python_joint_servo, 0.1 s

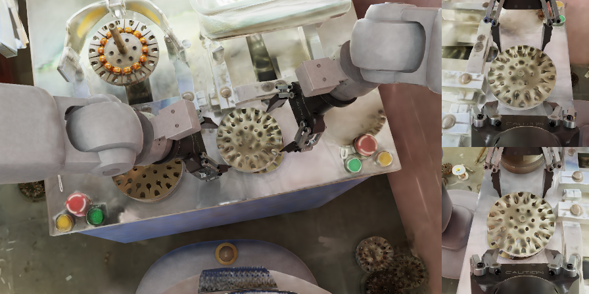R joints -111 -50 59 114 60 -9 -37, 347 -99 37, -10 40 -91, 97 23 -1, 77. L joints 118 53 -66 -129 -93 16 -4, 323 -1 31, 13 -52 -85, -97 -24 0, 77. Camera 126 13 836, 24 -1 -97, -6 -100 0
right.servo_j([-1.938, -0.872, 1.028, 1.988, 1.055, -0.149, -0.653])
right.gripper.move(0.077)
left.servo_j([2.058, 0.933, -1.150, -2.246, -1.624, 0.275, -0.078])
left.gripper.move(0.077)

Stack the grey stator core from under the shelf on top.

right.servo_j([-1.938, -0.885, 1.048, 1.999, 1.073, -0.167, -0.647])
right.gripper.move(0.076)
left.servo_j([2.058, 0.950, -1.175, -2.242, -1.653, 0.286, -0.087])
left.gripper.move(0.076)
